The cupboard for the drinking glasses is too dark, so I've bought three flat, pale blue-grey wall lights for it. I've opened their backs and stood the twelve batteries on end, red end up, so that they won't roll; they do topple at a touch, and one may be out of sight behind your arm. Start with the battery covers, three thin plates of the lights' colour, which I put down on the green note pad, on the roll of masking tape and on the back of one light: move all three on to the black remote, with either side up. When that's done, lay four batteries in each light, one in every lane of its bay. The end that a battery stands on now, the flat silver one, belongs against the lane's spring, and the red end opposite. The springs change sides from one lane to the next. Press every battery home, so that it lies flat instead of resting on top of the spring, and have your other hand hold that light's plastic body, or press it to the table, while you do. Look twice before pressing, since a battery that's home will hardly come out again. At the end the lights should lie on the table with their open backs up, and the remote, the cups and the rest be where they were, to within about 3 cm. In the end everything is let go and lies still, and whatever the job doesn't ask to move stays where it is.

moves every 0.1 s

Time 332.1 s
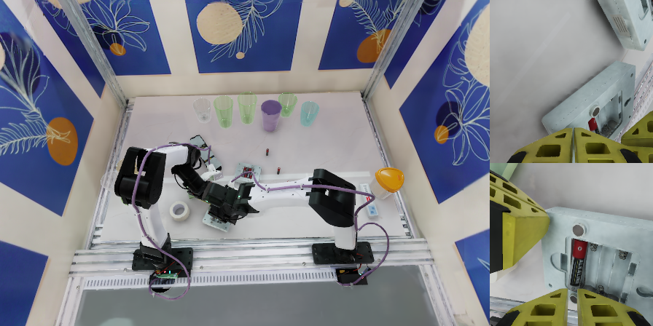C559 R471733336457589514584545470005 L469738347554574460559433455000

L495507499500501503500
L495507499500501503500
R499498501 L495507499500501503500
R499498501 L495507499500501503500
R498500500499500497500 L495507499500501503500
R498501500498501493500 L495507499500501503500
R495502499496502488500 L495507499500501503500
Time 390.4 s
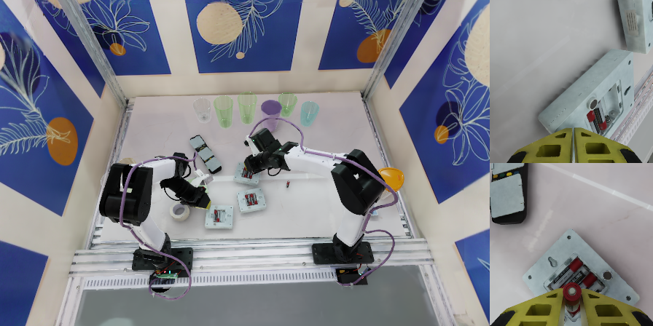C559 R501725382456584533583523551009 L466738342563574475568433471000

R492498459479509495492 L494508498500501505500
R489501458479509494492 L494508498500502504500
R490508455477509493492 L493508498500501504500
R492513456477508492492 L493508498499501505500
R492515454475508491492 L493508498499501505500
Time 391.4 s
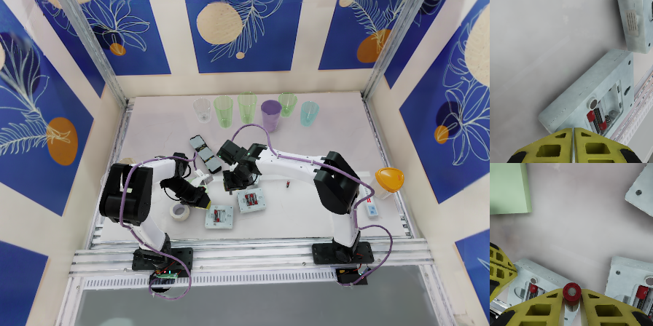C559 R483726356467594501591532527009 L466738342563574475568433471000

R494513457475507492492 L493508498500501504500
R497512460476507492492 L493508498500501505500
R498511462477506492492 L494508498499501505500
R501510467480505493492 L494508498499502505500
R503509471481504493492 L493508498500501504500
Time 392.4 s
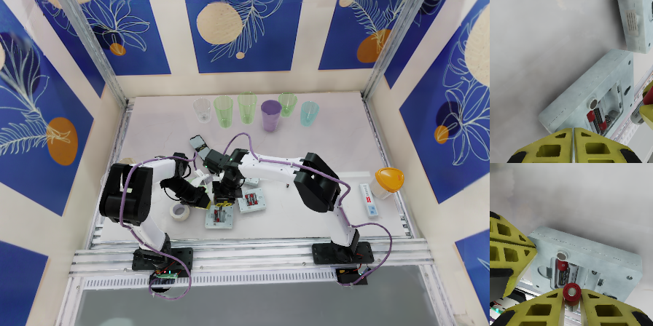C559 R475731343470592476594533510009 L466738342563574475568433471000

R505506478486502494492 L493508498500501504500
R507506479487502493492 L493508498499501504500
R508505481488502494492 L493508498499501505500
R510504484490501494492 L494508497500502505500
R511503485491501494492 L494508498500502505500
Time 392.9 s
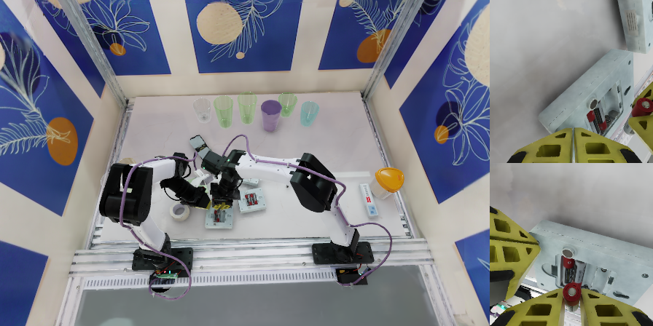C559 R474732340470591472594533507009 L466738342563574475568433471000

R511503486492501494492 L493508498500501504500
R511503486492501494492 L493508498499501505500
R510503488493500495492 L493508498499501505500
R508502491495500496492 L494508498500501505500
R505501494497500497492 L493508498500501505500
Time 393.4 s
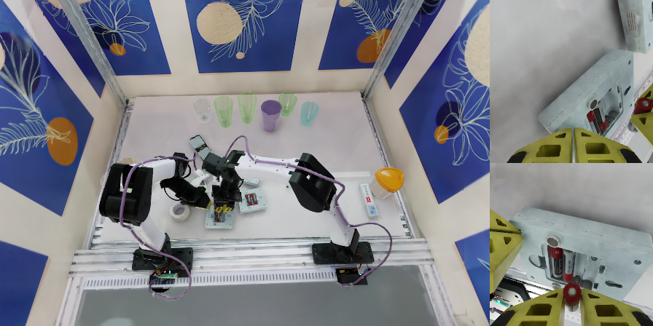C559 R476732337474591467596529504009 L466738342563574475568433471000

R503500497 L493508498499501505500
L493508498500501505500
L493508498500501505500
L493508498500501504500
L493508498500501504500
L493508498499501505500
L494508498499502505500
L494508498499502505500
L493508498500501505500
L493508498500501505500
L493508498500501505500
R498502500 L493508498500501505500
R497504499 L493508498500501505500
R495506498499500501492 L493508498500501505500
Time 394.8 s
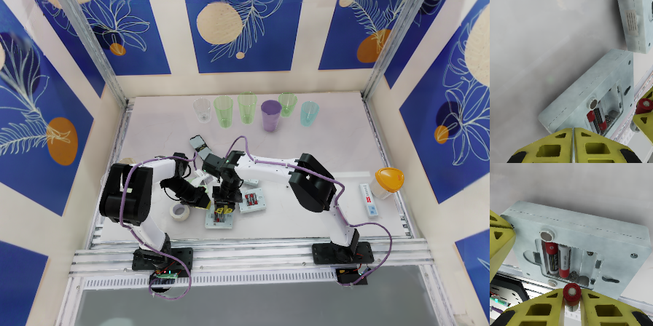C559 R477733336476591465596527504009 L466738342563574475568433471000

R494508497 L493508498500501505500
R494507498 L493508498499501505500
R493506499 L493508498499501505500
R493506500500499503492 L493508498500501505500
R494508500500499503492 L493508498500501504500
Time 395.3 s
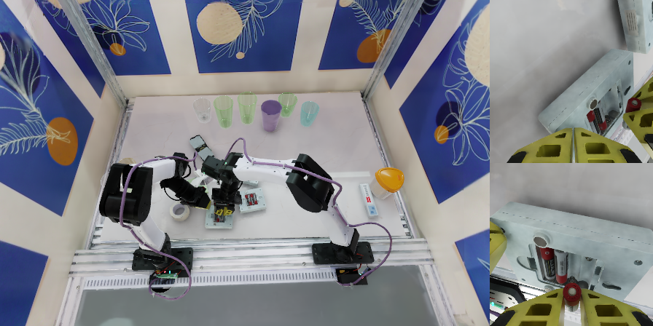C559 R477735336477591465597526503009 L466738342563574475568433471000

R495509500500500503492 L493508498500501504500
R495507500501500503492 L493508498499501505500
R496506500 L494508497499502505500
R498507499 L494508498500502505500
R499507498 L493508498500501505500
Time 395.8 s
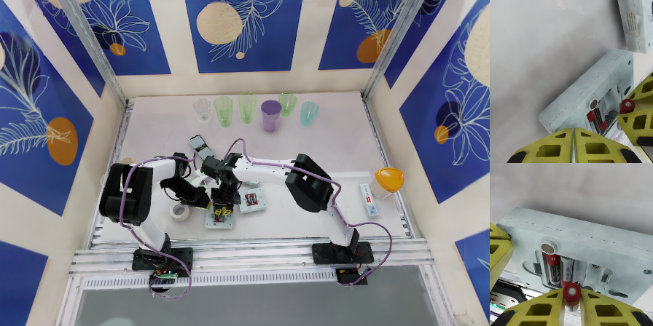C559 R475735336475590465596528504009 L466738342563574475568433471000

R500507498 L493508498500501505500
R500507498 L493508498500501504500
R500505498 L493508498500501505500
R499503499 L493508498500501505500
L494508498500502505500
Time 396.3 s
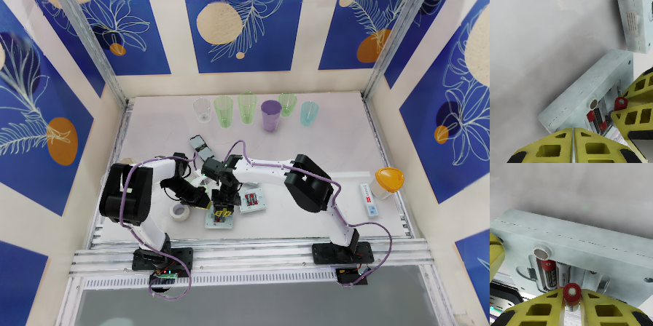C559 R476737336475590465596528504009 L466738342563574475568433471000

L493508498500501505500
L493508498500501505500
L493508498499501505500
L493508498500501505500
R501500500499500500514 L493508498500501505500
R501500500499500500505 L493508498500501505500
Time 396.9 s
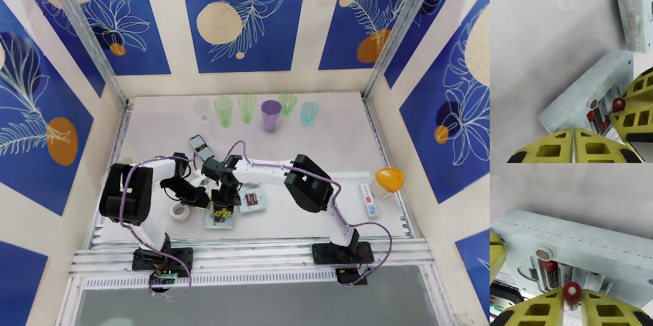C559 R475737335475590465596529504014 L466738342563574475568433471000

L493508498499501505500
L493508498500501505500
L493508498500501505500
L493508498500501504500
L493508498499501505500
R501496501 L493508498500501505500
R501491501 L494508498500502505500
R500487501 L493508498500501504500
R500484501 L493508498500501505500
R501482501501500498500 L493508498500501505500
R500480500502501496500 L494508498500502505500
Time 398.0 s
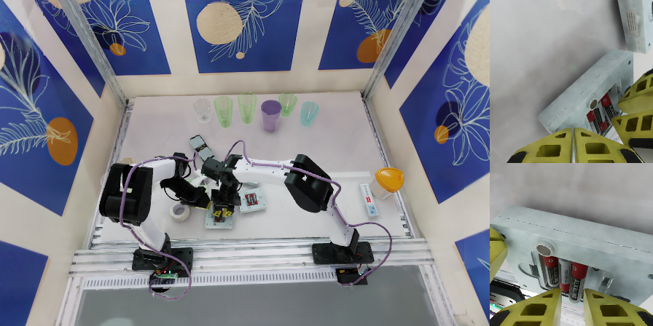C559 R475736335475590464596528503014 L466738342563574475568433471000

R500481497505503491500 L493508498500501505500
R502486495507504486500 L493508498500501505500
R505494492508505482500 L493508498499501505500
R509501493508506479500 L493508498500501505500
R513503497507505482500 L493508498500501505500
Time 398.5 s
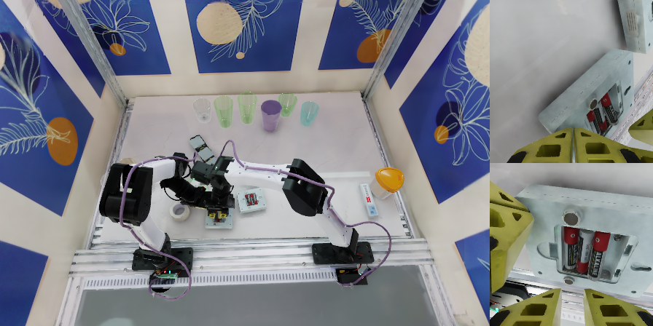C559 R472733332484594470598518502014 L466738342563574475568433471000

R513503501506505485500 L493508498500501505500
R512501503506504487500 L493508498500501505500
R509499504506503490500 L493508498500501505500
R507497503505502492500 L493508498500501505500
R508496501504501494500 L493508498500501505500
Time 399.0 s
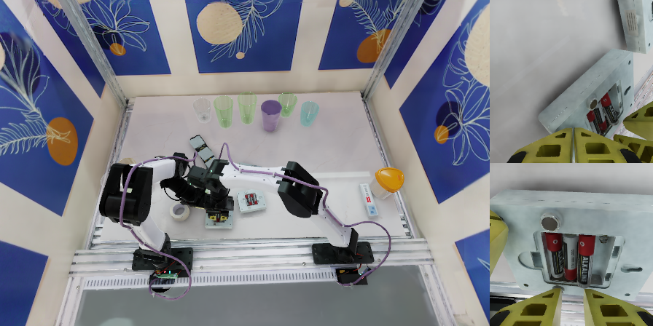C559 R474735332491596473600509499014 L466738342563574475568433471000

R507495502503501495500 L493508498500501505500
R506495502503501496500 L493508498500501505500
R506495502503501496500 L493508498500501505500
R505495502503500496500 L493508498500501505500
R503496501502500498500 L493508498500501505500
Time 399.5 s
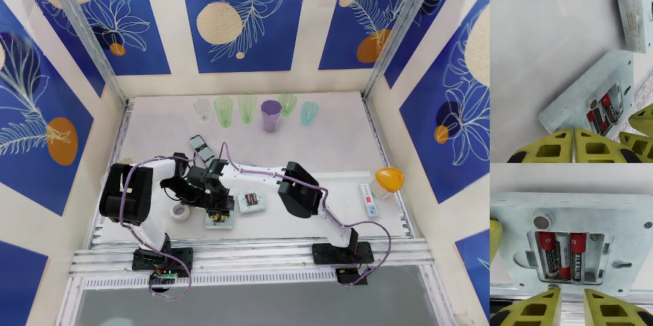C559 R475734332494597475600506498014 L466738342563574475568433471000

R502498501 L493508498500501505500
R502500500 L493508498499501505500
L493508498499501505500
L493508498500501505500
L493508498500501505500
L493508498500501505500
R500502501500500500494 L493508498499501505500
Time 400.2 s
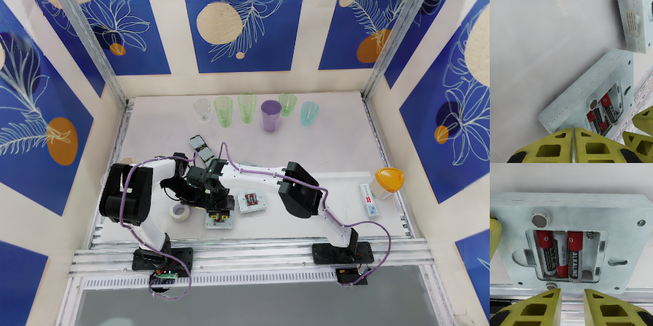C559 R476734332495597476600505498012 L466738342563574475568433471000

R500503501500500500494 L493508498500501505500
R500505501 L493508498500501505500
R500507501 L493508498500501505500
R501509501 L493508498500501505500
R501510501 L493508498499501505500
R500510501 L493508498500501505500
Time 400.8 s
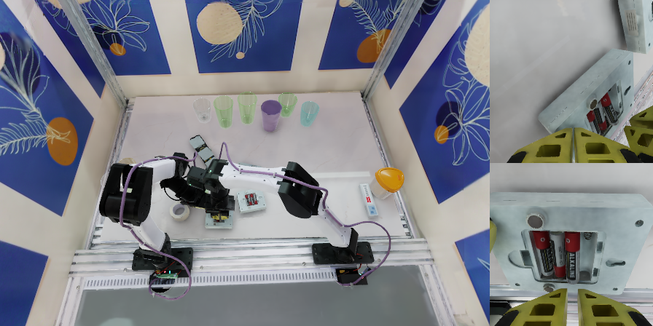C559 R476734332496597476600504498006 L466738342563574475568433471000

R499509502 L493508498500501505500
R498508502 L493508498500501505500
R498508502 L493508498499501505500
R498508502 L493508498500501504500
R498508502 L493508498500501505500
R498507502 L493508498500501505500
R498505502 L494508498500502505500
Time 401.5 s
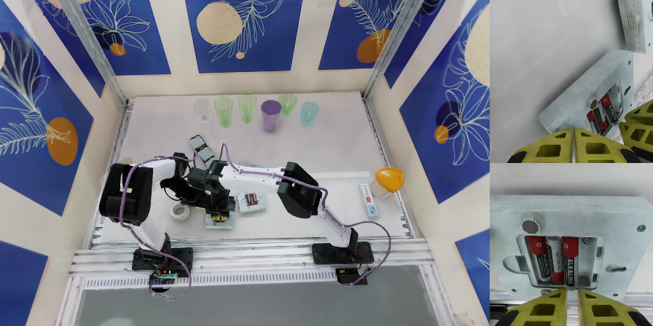C559 R476736332496597476600504498006 L466738342563574475568433471000

R498503502 L493508498500501505500
R499501502 L493508498500501505500
L493508498500501505500
L493508498500501505500
L493508498500501505500
L493508498500501505500
R501501500 L493508498500501505500
R501502500 L493508498500501505500
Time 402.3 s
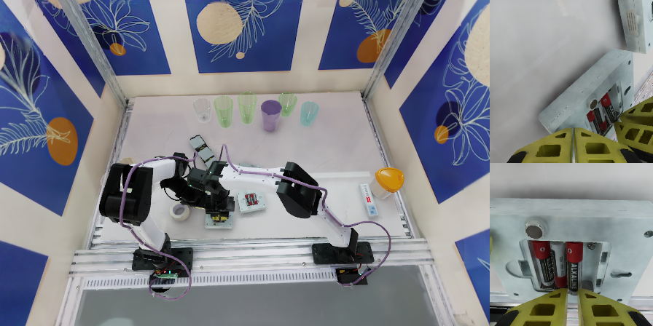C559 R476736332495597476600505499006 L466738342563574475568433471000

R501504500 L493508498500501505500
R500504500 L493508498500501505500
R501507500500500499500 L493508498500501505500
R502511500 L493508498500501505500
R506518499500500496500 L493508498500501505500
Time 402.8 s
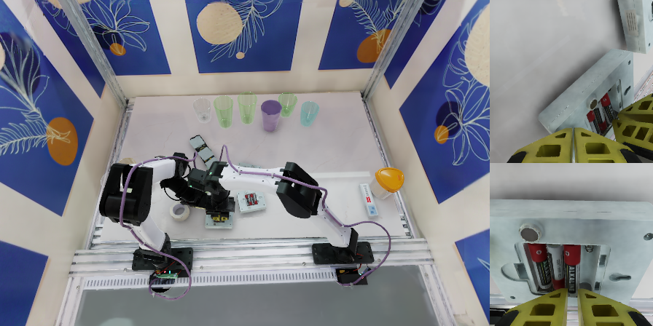C559 R476737332495597476600505499006 L466738342563574475568433471000

R509525499500499493500 L493508498500501505500
R509523499500499493500 L493508498500501505500
R512527500500500492500 L493508498500501505500
R514528499500499491500 L493508498500501505500
R514528499500499491500 L493508498500501505500
R514528499500500491500 L494507498499501504500
R509517500500500495500 L494507498499501504500
R503507501500500498500 L494507498500501504500
R503507501 L495507498500501504500
R503508501 L495507498500501504500
R503508500 L494507498500501504500
R503508500 L494507498500501504500
R503508500 L494507498499501504500
R503508500 L495507498500501504500
R503508501 L495507498500501504500
R503508501 L494507498500501504500
R503508501 L494507498500501504500
R503508500 L494507498500501504500
R503508500 L495507498500501504500
R503508500 L495507498500501504500
R503508500 L494507498499501504500
R503501500 L494507498499501504500
R503494500500500499500 L494507498500501504500
R503487500 L495507498500501504500
R503480500 L495507498500501504500
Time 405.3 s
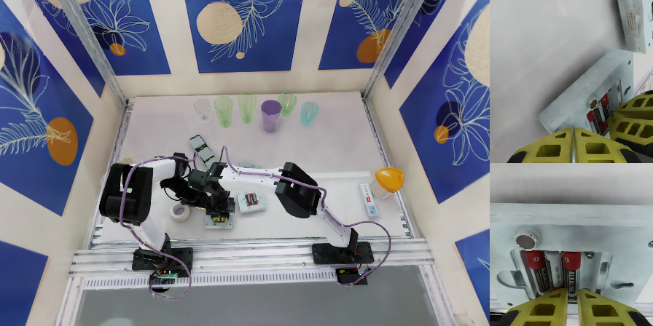C559 R476738332496597476600504499006 L466738342563574475568432471000

R503471500 L494507498500501504500
R502462500 L494507498500501504500
R514461506498504500500 L494507498499501504500
R529463511495507500500 L495507498500501504500
R541465515493511499500 L494507498500501504500
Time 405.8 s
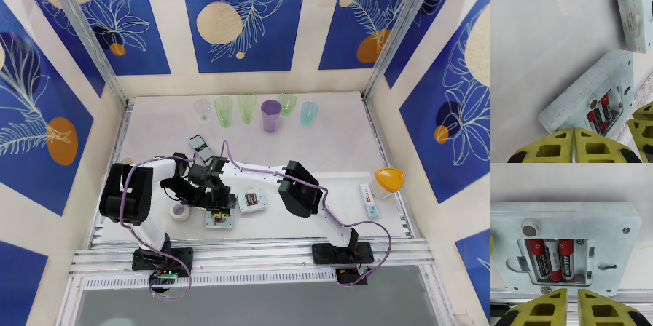C559 R479733335497597475600502495006 L466738342563574475568432471000

R546462519493512501500 L494507498499501504500
R543461518493510503500 L494507498499501504500
R542465513493508504500 L495507498500501504500
R541470511492507504500 L495507498500501504500
R543474510492506504500 L494507498499501504500
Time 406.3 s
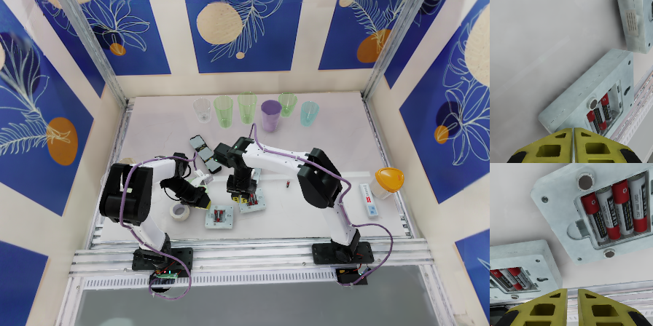C559 R496728346493595470598500479006 L466738342563574475568432471000

R542475511493506504500 L494507498499501504500
R542476511493506504500 L494507498500501504500
R541477511493506504500 L495507498500501504500
R541478510493505505500 L495507498499501504500
R541480510493505505500 L494507498500501504500
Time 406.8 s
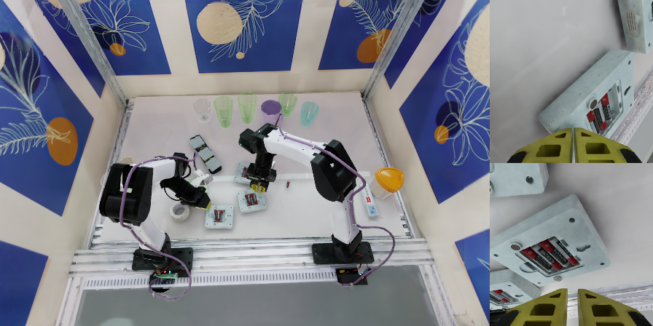C559 R512727356489593465595499468006 L466738342563574475568432471000

R541481509494505505500 L494507498500501504500
R540481508494505505500 L494507498499501504500
R540483508494505504500 L494507498499501504500
R539484508493506504500 L495507498500501504500
R536486506493505504500 L495507498500501504500
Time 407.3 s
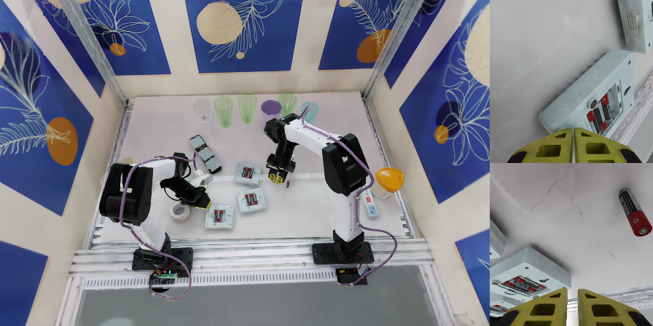C559 R528728366484591463591499459006 L466738342563574475568432471000

R526486500493503504500 L494507498500501504500
R521490496493503504500 L494507498500501504500
R517492494492503503500 L494507498499501504500
R516495494492504503500 L495507498500501504500
R515495495492504503500 L495507498500501504500
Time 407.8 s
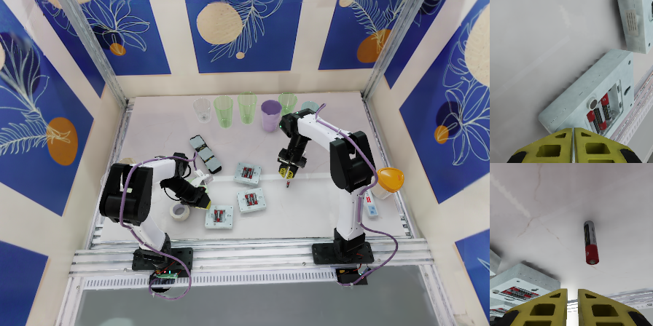C559 R536728370480591463589500454006 L466738342563574475568432471000

R512497493491503503500 L494507498499501504500
R509497491491502502500 L494507498499501504500
R508496490492502502500 L494507498500501504500
R507494491492503502500 L495507498500501504500
R508493492492503502500 L495507498499501504500
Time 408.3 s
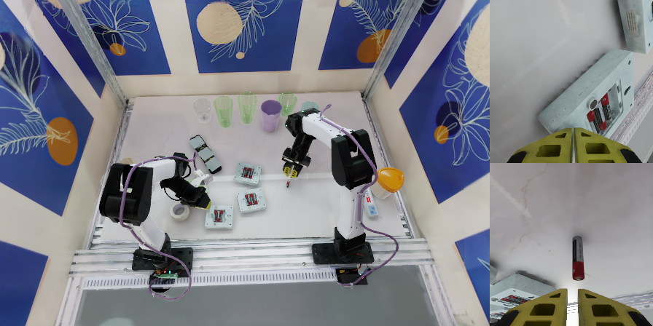C559 R540730372479590461587499451006 L466738342563574475568432471000

R508494491492503502500 L494507498500501504500
R505493490493502503500 L494507498500501504500
R502491490493501503500 L494507498499501504500
R500491489494501503500 L495507498499501504500
R499491489493501502500 L495507498500501504500
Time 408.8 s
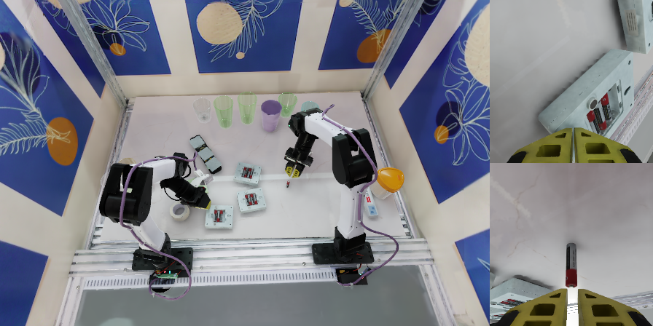C559 R542731373478589460587499450006 L466738342563574475568432471000

R499490489493501502500 L494507498500501504500
R499490489494501502500 L494507498500501504500
R499491491495501502500 L494507498500501504500
R499492494497501502500 L495507498499501504500
R500494497 L495507498499501504500
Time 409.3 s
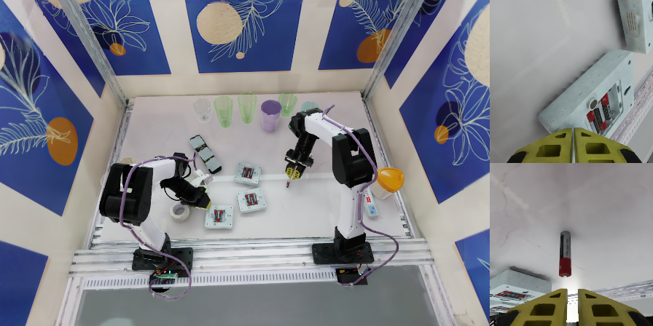C559 R542730370477586455586497450006 L466738342563574475568432471000

R500495499 L494507498500501504500
R500496501 L494507498500501504500
R499497502 L494507498499501504500
R499498502 L494507498499501504500
R499498502 L495507498500501504500
R499498502 L495507498500501504500
R500498503 L494507498500501504500
R500498502 L494507498500501504500
R499498502 L494507498500501504500
R500498502 L495507498499501504500
R500498502 L495507498499501504500
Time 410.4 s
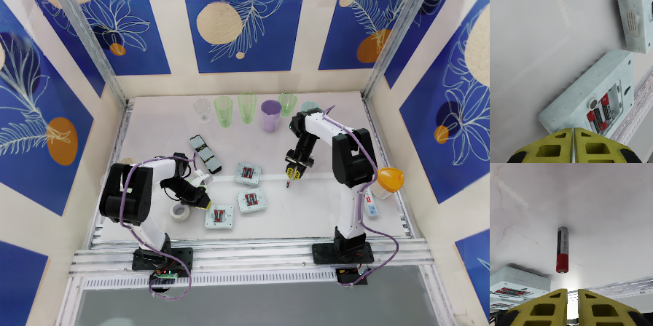C559 R542729369476586454586497449006 L466738342563574475568432471000

R496504502501500500529 L494507498500501504500
R493510501501500500529 L494507498500501504500
R492513501501500500515 L494507498500501504500
R492517501 L495507498499501504500
R492519500 L495507498500501504500
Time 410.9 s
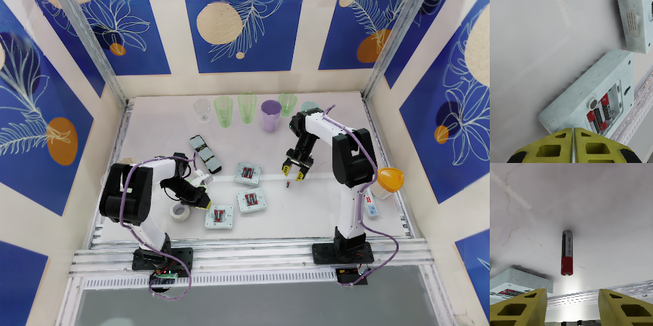C559 R541730370475587456586499449034 L466738342563574475568432471000

R492521497 L494507498500501504500
R493519495 L494507498500501504500
R494521494 L494507498500501504500
R494522494 L495507498500501504500
R494523493 L494507498500501504500
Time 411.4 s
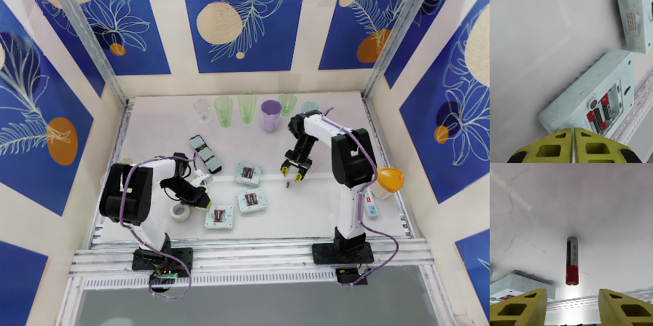C559 R540732370475587458586500449034 L466738342563574475568432471000

R494521494 L494507498500501504500
R495519494497500499500 L494507498500501504500
R496517495497500499500 L494507498499501504500
R496517494497500499500 L494507498499501504500
R496517494497500499500 L495507498500501504500
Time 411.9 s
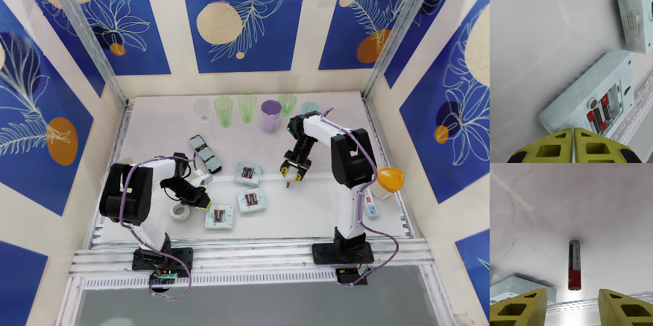C559 R540733370475587458586500449034 L466738342563574475568432471000

R496517493496500499500 L495507498500501504500
R497514494496500499500 L494507498500501504500
R498511497497501499500 L494507498499501504500
R500507498 L494507498500501504500
R500502499 L495507498500501504500
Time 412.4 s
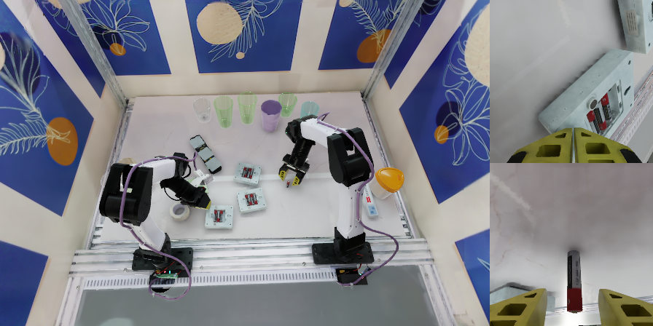C559 R539737369476586456586498449034 L466738342563574475568432471000

L495507498500501504500
L494507498499501504500
L494507498500501504500
R500500500500499500466 L494507498500501504500
R500500500500499500466 L495507498499501504500
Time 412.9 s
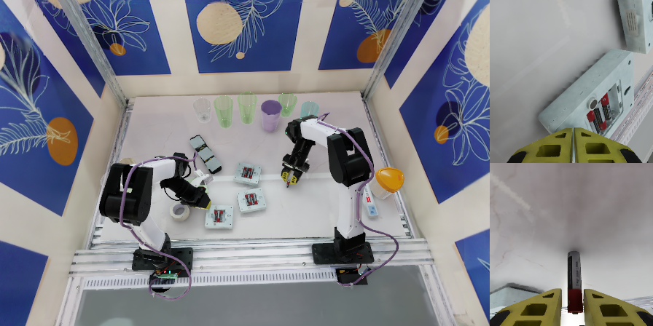C559 R539737369475586456586498449011 L466738342563574475568432471000

R500500500500499500487 L495507498500501504500
R500500500500499500492 L494507498500501504500
R500500500500499500492 L494507498500501504500
R500500500500499500492 L494507498499501504500
L494507498499501504500
L495507498500501504500
L495507498500501504500
L494507498500501504500
R500495500 L494507498499501504500
R500490500 L494507498500501504500
R500480500 L495507498500501504500
R501470500 L495507498500501504500
R496469495507498497492 L494507498500501504500
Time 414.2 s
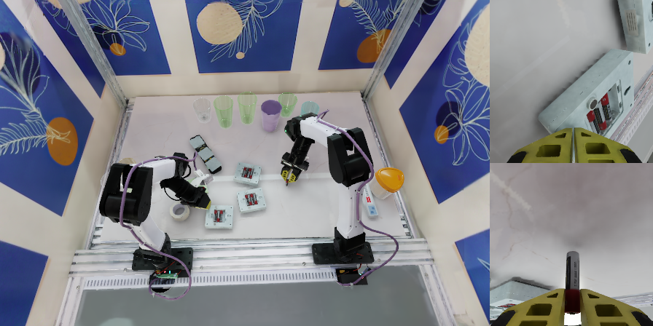C559 R538734370476586456586499449009 L466738342563574475568432471000

R491471490513496495492 L494507498499501504500
R484472485520494493492 L494507498499501504500
R481474487525495493492 L495507498500501504500
R479480492528497493492 L495507498500501504500
R477485496530498493492 L494507498499501504500
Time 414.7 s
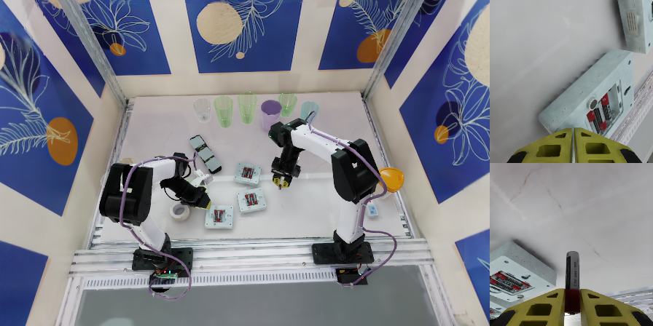C559 R529727360487594470592501462009 L466738342563574475568432471000

R473488497531499493492 L494507498500501504500
R470488498532499494492 L495507498500501504500
R467488499533500495492 L495507498500501504500
R466488500533501497492 L494507498499501504500
R477488507527503499492 L494507498500501504500
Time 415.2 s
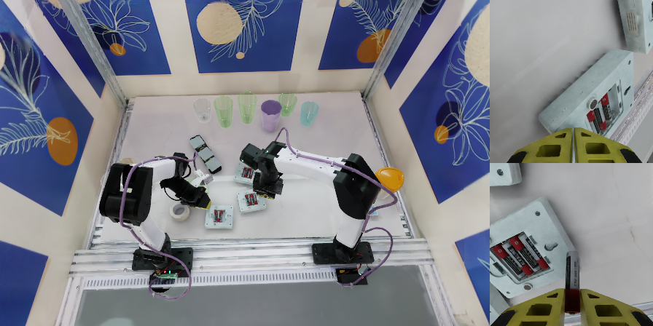C559 R515727349498600496597501475009 L466738342563574475568432471000

R477487508527504500492 L494507498500501504500
R474486507528503500492 L495507498499501504500
R478487508525503501492 L495507498500501504500
R471488503525501502492 L494507498500501504500
R467490505527502501492 L494507498499501504500
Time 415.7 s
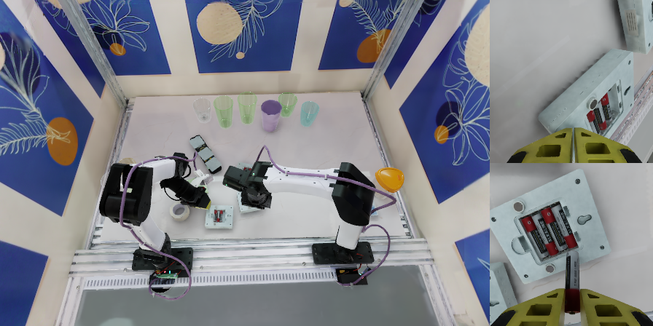C559 R507727344503598518598501481009 L466738342563574475568432471000

R472491510524503502492 L494507498500501504500
R465491506526501502492 L495507498500501504500
R463489507528501503492 L495507498500501504500
R468487511524502504492 L494507498500501504500
R466489506525500504492 L494507498500501504500
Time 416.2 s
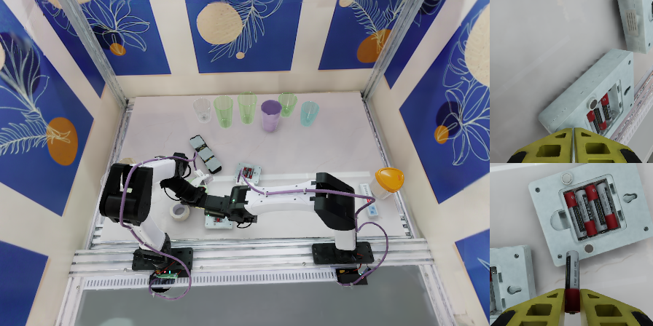C559 R497729338506592538599498489009 L466738342563574475568432471000

R468489507526500503492 L494507498499501504500
R472488510524501504492 L495507498500501504500
R473490506523500503492 L495507498500501504500
R477488508522500503492 L494507498499501504500
R476488509522500503492 L494507498499501504500
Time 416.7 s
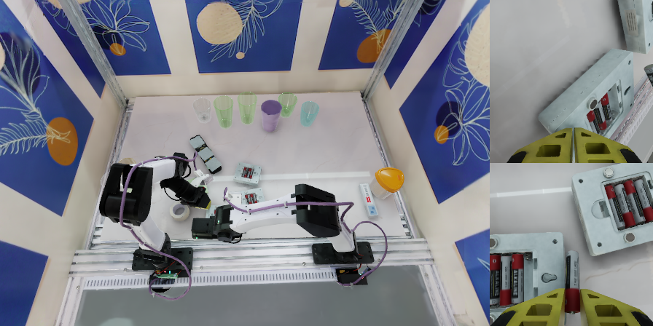C559 R487732334505583555600497494009 L466738342563574475568432471000

R483487509519501503492 L494507498500501504500
R487487510518501503492 L495507498500501504500
R489486511517501503492 L495507498500501504500
R490486510516500502492 L494507498499501504500
R490487509516500502492 L494507498500501504500
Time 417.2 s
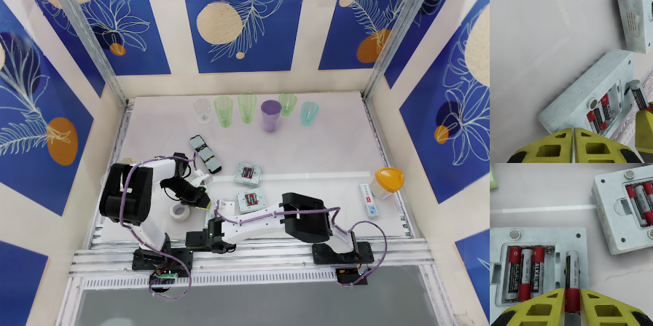C559 R483734333504576565600497497009 L466738342563574475568432471000

R490487508515500501492 L495507498500501504500
R490487508515500501492 L495507498500501504500
R492486509514500502492 L494507498500501504500
R495485510512501502492 L494507498500501504500
R497484510510501503492 L495507498500501504500
